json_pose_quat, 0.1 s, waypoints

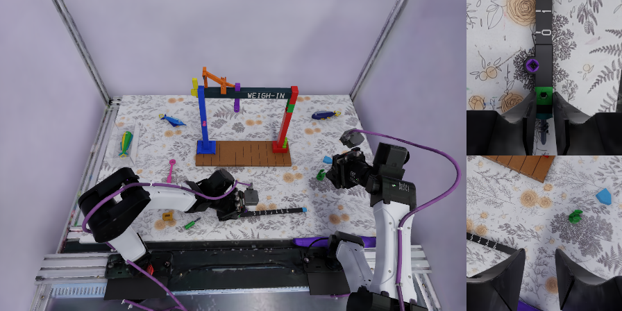R 212 -293 211, 75 31 -59, 38 -92 -1, 34. L 162 -2 20, 4 -68 -73, -100 -7 1, 18. Camera -199 42 899, 57 -4 -82, -3 -100 2
{"right": {"position": [0.212, -0.293, 0.211], "rotation": [0.090, -0.875, -0.172, -0.444], "gripper": 0.034}, "left": {"position": [0.162, -0.002, 0.020], "rotation": [0.254, 0.681, -0.632, 0.267], "gripper": 0.018}}

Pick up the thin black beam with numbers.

{"right": {"position": [0.227, -0.270, 0.212], "rotation": [0.116, -0.891, -0.062, -0.435], "gripper": 0.044}, "left": {"position": [0.186, -0.011, 0.066], "rotation": [0.214, 0.676, -0.630, 0.317], "gripper": 0.000}}
